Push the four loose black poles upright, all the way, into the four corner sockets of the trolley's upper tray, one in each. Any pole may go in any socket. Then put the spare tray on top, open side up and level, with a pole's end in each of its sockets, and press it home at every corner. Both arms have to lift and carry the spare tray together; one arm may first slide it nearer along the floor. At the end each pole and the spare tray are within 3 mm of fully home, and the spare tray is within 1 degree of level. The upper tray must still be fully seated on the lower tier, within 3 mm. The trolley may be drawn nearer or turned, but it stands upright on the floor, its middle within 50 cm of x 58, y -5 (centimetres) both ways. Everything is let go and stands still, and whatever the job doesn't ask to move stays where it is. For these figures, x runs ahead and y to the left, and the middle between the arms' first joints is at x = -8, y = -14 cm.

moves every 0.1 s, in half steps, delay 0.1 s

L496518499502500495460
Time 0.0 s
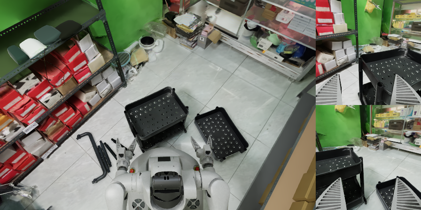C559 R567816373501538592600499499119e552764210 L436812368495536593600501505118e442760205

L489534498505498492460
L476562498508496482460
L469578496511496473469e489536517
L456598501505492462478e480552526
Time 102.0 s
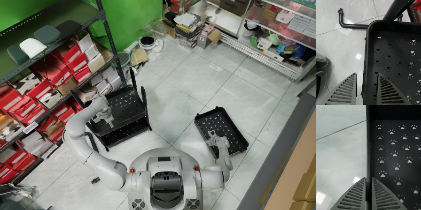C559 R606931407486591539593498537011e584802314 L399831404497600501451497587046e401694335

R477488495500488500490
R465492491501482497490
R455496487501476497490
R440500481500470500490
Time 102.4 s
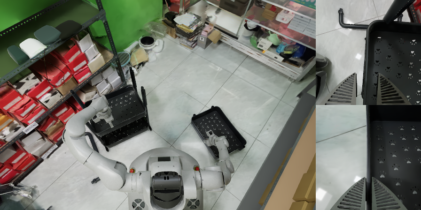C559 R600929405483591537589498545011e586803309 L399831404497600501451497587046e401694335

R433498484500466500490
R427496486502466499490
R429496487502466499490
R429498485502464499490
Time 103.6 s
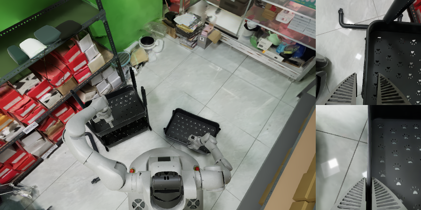C559 R558930391465592516539499592011e584804307 L399831404497600501451497587046e401694335

R417492494503464501490
R426492495503470501490
R435492498503474501490
R451496499503480501490
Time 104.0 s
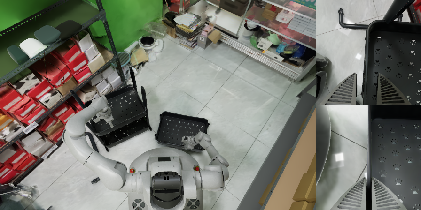C559 R545930388462592508519499598011e580804311 L399831404497600501451497587046e401694335

R458498502503484501490
R474504503503490501490
R482508502503492501490
R491504503503496501534
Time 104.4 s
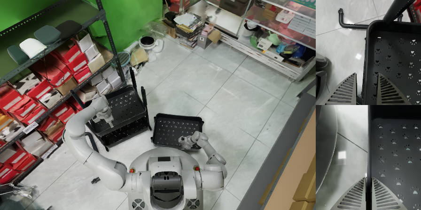C559 R539931387461592505510499599011e577804314 L399831404497600501451497587046e401694335

R491498503503496501534
R493498505502498499527
R495498504502498499506
R496498501
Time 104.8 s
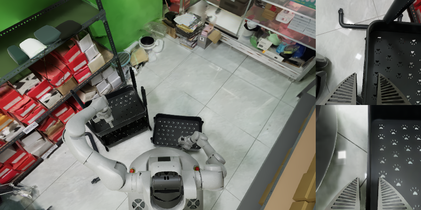C559 R538931387461592505509498600042e576804314 L399831404497600501451497587046e401694335

hold
hold
hold
hold
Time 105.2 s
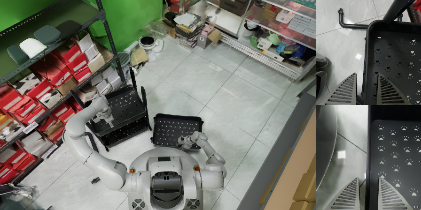C559 R538931388461592506509498600043e577804314 L399831404497600501451497587046e401694335

R501484502
R501468504498500501500
R504442511497500499500 L516504496498492494500
R506422517499502496500 L531508493498484490500
R514434540506504475500 L551516488499472485500
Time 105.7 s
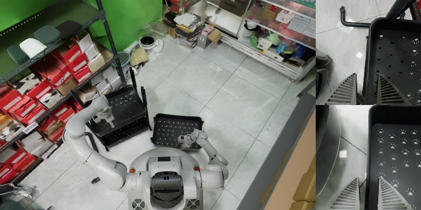C559 R537923389462592504508499600043e580804312 L402831403499600501448499586046e401695335

R526456554513506453500 L565524481498462482500
R518474557520500450500 L588534468491452482500
R517484560524494453500 L603540463487446481500
R525492551522486454500 L608548463481442490500
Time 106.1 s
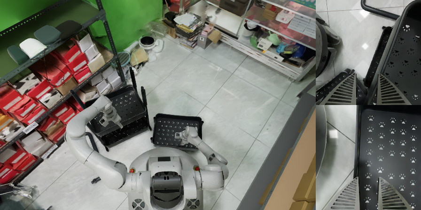C559 R544917397492599514505487599043e580804312 L420834401513599501427509567046e400699337

R528492547522480456500e475496526 L605554466477442495500
R536492542519472459500e490494520 L602558472473442508500
R544488546519468459500 L601560479469442515500e624532591
R546488539515464460500 L606570494473438525500e657538594
